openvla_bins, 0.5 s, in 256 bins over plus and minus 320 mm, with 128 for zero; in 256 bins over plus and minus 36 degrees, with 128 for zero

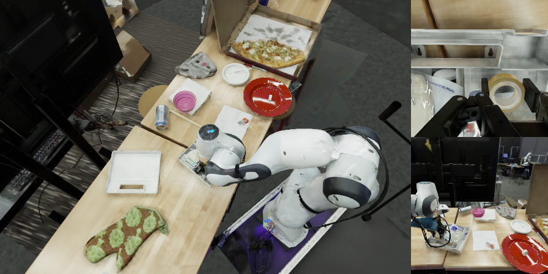R 6 142 1191, -1 47 88, -66 66 -36, 44. Camera 1169, 0 -46 -89

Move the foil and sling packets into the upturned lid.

128 128 128 128 129 128 162
